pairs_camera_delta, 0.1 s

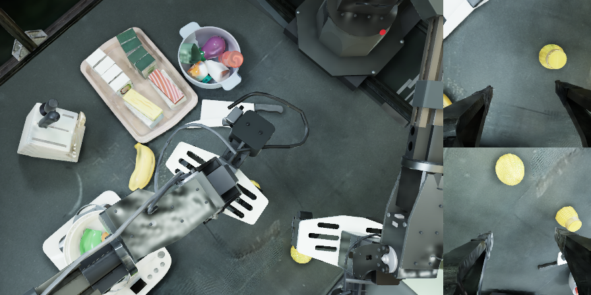R 154 127 598, -17 7 98, -97 -16 -16, 67. L 1 57 625, 13 0 99, 83 55 -10, 67. Camera 706, 1 -23 -97

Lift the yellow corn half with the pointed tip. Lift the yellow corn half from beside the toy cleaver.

R: position x=+1 y=+21 z=-5 rotation rx=+2.4 ry=+2.7 rz=-8.7 | L: position x=+24 y=-2 z=-4 rotation rx=-3.5 ry=-1.8 rz=+1.8
